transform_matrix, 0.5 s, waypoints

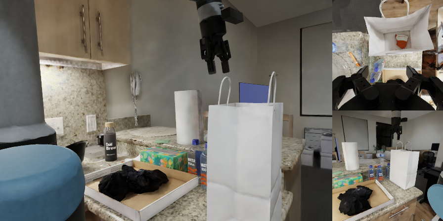R 527 22 440, 11 -10 -99, -99 3 -11, 85. Camera -61 -257 364, 76 65 -6, 65 -76 -3
matrix: -0.036 -0.994 0.108 0.527 -0.995 0.025 -0.096 0.022 0.093 -0.111 -0.990 0.440; gripper: 0.085

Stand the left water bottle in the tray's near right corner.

matrix: -0.016 -0.997 0.072 0.589 -0.999 0.012 -0.048 0.145 0.047 -0.073 -0.996 0.396
